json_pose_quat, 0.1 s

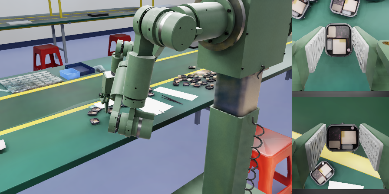R 637 -59 91, 49 18 -86, 35 -94 0, 43. L 438 299 42, 41 -12 -91, -27 -96 0, 35. Camera -527 918 584, 70 -60 -39, -65 -76 0
{"right": {"position": [0.637, -0.059, 0.091], "rotation": [0.047, -0.948, -0.170, -0.265], "gripper": 0.043}, "left": {"position": [0.438, 0.299, 0.042], "rotation": [0.031, 0.967, -0.134, 0.214], "gripper": 0.035}}

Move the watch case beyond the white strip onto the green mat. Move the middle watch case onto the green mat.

{"right": {"gripper": 0.033}, "left": {"position": [0.423, 0.311, 0.042], "rotation": [0.030, 0.968, -0.129, 0.214], "gripper": 0.024}}
